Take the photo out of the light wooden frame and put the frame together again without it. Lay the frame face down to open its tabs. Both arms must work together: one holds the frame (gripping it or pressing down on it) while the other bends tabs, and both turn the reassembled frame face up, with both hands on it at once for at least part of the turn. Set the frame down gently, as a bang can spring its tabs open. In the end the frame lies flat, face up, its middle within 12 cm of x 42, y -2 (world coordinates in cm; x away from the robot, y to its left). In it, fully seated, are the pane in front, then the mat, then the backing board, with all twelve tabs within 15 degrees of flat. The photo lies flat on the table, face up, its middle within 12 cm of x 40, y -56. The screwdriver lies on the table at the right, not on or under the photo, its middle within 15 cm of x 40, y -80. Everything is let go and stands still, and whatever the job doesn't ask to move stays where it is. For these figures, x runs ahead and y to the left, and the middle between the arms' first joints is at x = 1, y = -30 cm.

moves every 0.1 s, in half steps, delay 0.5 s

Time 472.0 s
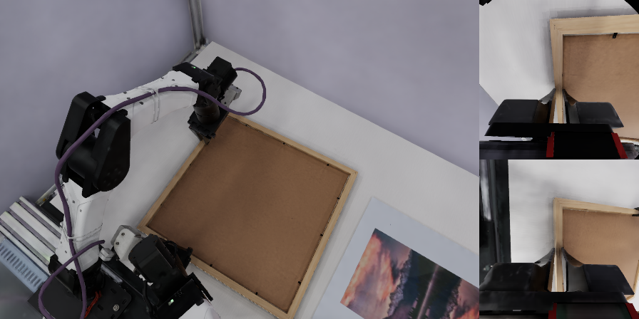C563 R458681287459572556549466580016 L475685359503598519585508448016

R500514494 L489548472483500508490
R500514492 L491548473483500508490
R500514492 L491548473483502508490
R513532483488498491500 L488548474483500508490
R526552474481500485500 L488548474483500508490
R539570465475500479500 L488548474483500508490
R551588456468500473500 L491548473483500508490
R567580477474506472500 L491548473483500508490
R579572499483512471500 L488548474483500508490
R586568511490516470500 L488548474483500508490
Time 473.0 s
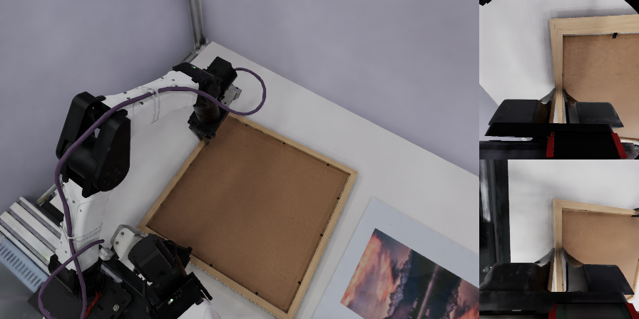C563 R458681288459572556549466580016 L475685359503598519585508448016

R595562524494518469500 L488548474483500508490
R604558530498522468500 L491548473483502508490
R610554538503524468500 L491548473483500508490
R608556538503524468500 L489548472483500508490
R608556536503524468500 L488548474483500508490
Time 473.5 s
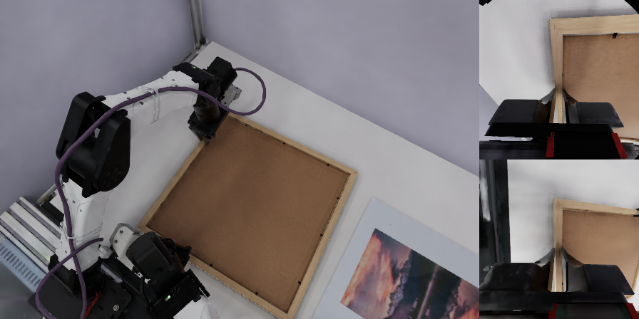C563 R458681288461574554548466581016 L475685359503598519585508448016

R589566514490516475500 L488548474483500508490
R569576492477510479500 L488548474483500508490
R567578489476508481500 L491548473483500508490
R564578486469508485500 L491548473483500508490
R561578481463508490500 L489548472483500508490
R558580478458508493500 L488548474483500508490
R553582473456508494500 L488548474483500508490
R545584463448506500500 L489548472483500508490
R536586452441504505500 L489548472483500508490
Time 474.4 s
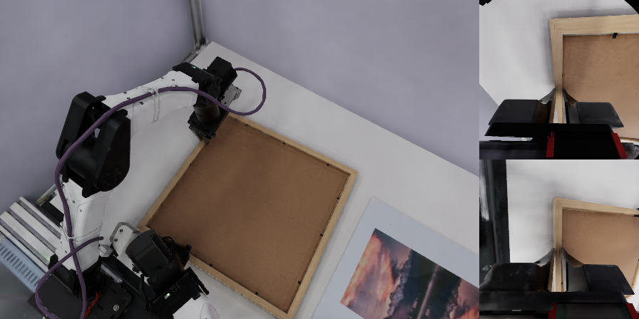C563 R458681288460575553547468582016 L475685359503598519585508448016

R533588449439504504500 L489548472483500508490
R526588443439502504500 L488548474483500508490
R513582454450502501500 L488548474483500508490
R495570465461500500500 L488548474483500508490
R481558480471500498500 L491548473483502508490
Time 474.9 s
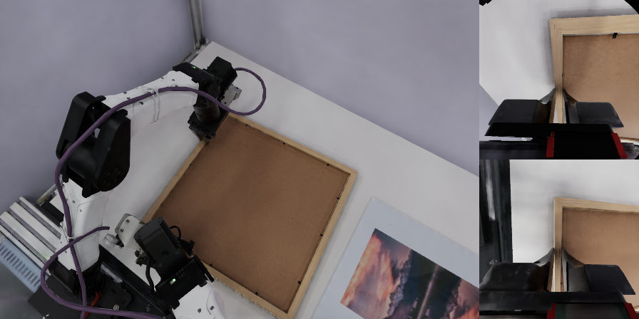C563 R459681289455579542549483585017 L475685359503598519585508448016

R466546495483500502500 L491548473483502508490
R481522503496500507515 L491548473484500506490
R498498508510500509515 L491548471482500505490
R500500500500500500511 L491548471482500505490
R500500500500500500500 L492548469482500505490
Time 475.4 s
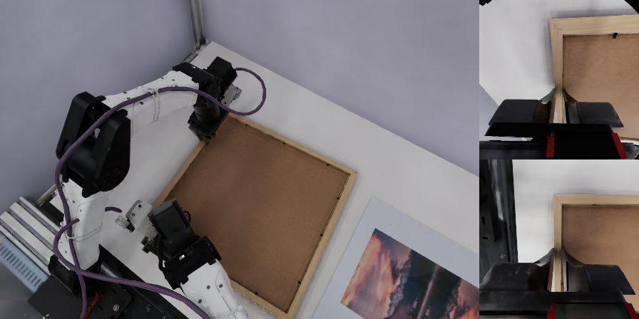C563 R459682289451582528551501586017 L475685359502598519585508448016

L492548469482500505490
L492548469482500505490
L492548469482500505490
L492548469482500505490
R501498502 L491548471482500505490
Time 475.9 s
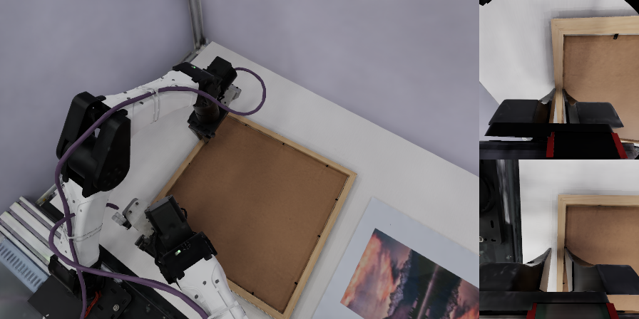C563 R457682288449582526550504586031 L475685359502598519585509447016

R501496502 L489548472483500508490
R511486507506502502500 L489548472484500506490
R516476511512504503500 L491548473484500506490
R520470512515504506500 L489548472483500508490
R516470509515502506500 L491548473484500506490
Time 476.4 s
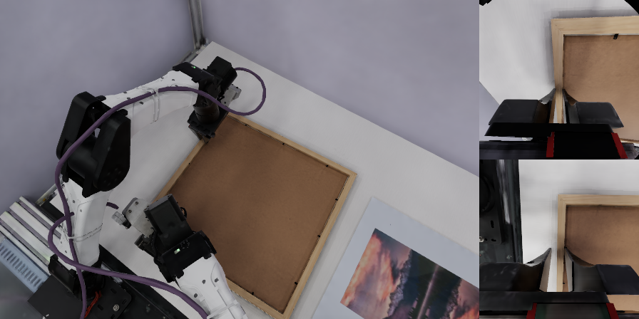C563 R457682288449582526550504586031 L475685359502598519585509447016

R518464509514502504500 L491548473484500506490
R518456509512502503500 L491548473484500506490
R522452510510502503500 L491548473483500508490
R524446511510502503500 L491548473484500506490
R525442509510502503500 L491548473484500506490
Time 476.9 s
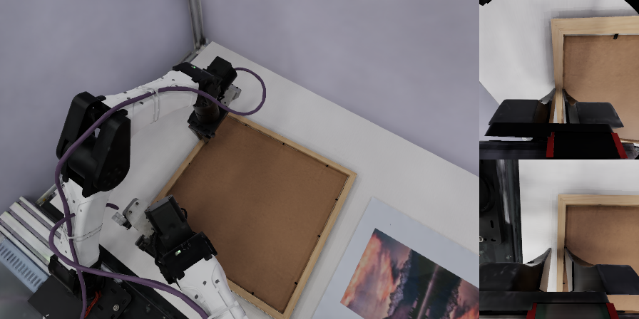C563 R458682288448581527551503586031 L475685359502598519585509447016

R523438506510502503500 L489548472483500508490
R518438503510500503500 L491548473484500506490
R514438502510500503500 L491548473484500506490
R514438502509500505500 L491548473484500506490
R512438503511500505500 L491548473483500508490
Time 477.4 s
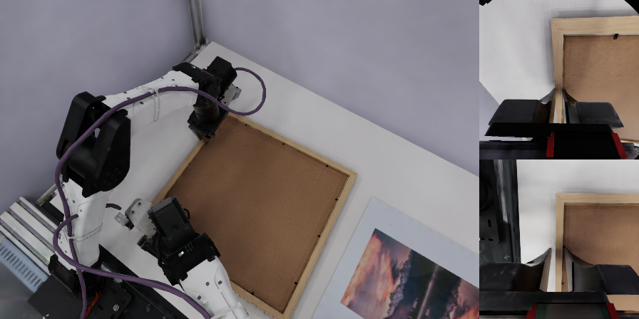C563 R459682289448581528551503586031 L475685359502598519585509447016

R512438503511500505500 L491548473483500508490
R512438503511500505500 L491548473484500506490
R509442505509500505500 L489548472484500506490
R507458504507500504500 L489548472483500508490
R504480501 L491548473483500508490
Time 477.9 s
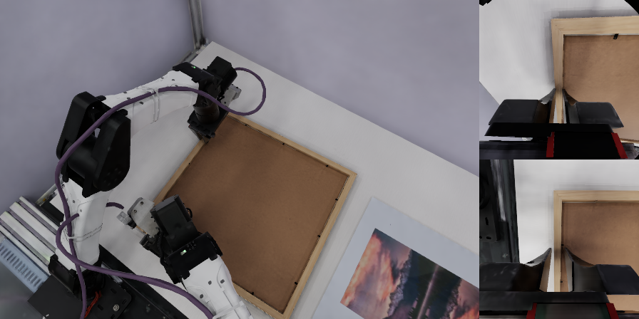C563 R460682289449581528551503586031 L475685359502598519585509447016

L491548473484500506490
R500510494 L489548472484500506490
R499510496 L488548474484500506490
R499506498 L491548473483500508490
R498506499 L491548473483500508490
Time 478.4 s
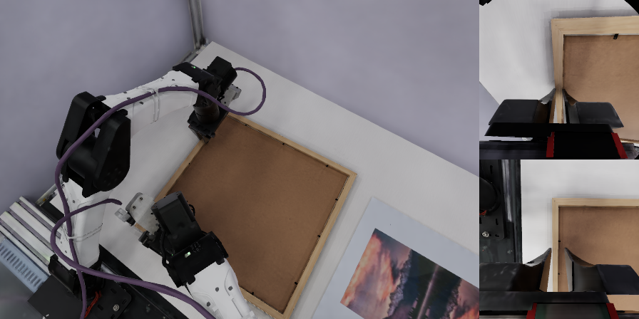C563 R461673290447578532551499586031 L475685359502598519585509447016

R498506499 L491548473484500506490
R498506499 L489548472484500506490
R498504499 L489548472483500508490
R498504499 L491548473484500506490
R498504499 L491548473484500506490
R498504499 L491548473484500506490
R498504499 L491548473484500506490
R498504499 L491548473484500506490
R498504499 L491548473483500508490
R498504499 L491548473484500506490
L491548473484500506490
R495492496510502492500 L491548473483500508490
R491480494522502487500 L491548473484500506490
R492486492534502482500 L491548473483500508490
R484484491545500481500 L491548473484500506490
R482472505545500487500 L491548473484500506490
R483462522543502495500 L489548472483500508490
